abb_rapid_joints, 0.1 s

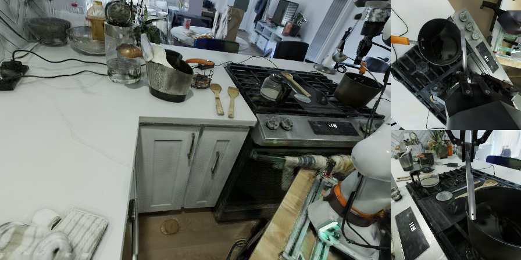R joints -43 21 -31 -74 0 90 -85, 206 -605 249, -20 -2 -98, -20 98 2, 13. Camera 225 620 447, 43 -65 -63, -74 -65 16
MoveAbsJ [-43.0,21.4,-31.5,-73.5,0.4,89.5,-85.1], vmax, fine, tool0;
g_MoveTo 13.3;

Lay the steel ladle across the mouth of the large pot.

MoveAbsJ [-51.5,34.8,-30.8,-56.0,0.4,86.6,-100.2], vmax, fine, tool0;
g_MoveTo 0.3;
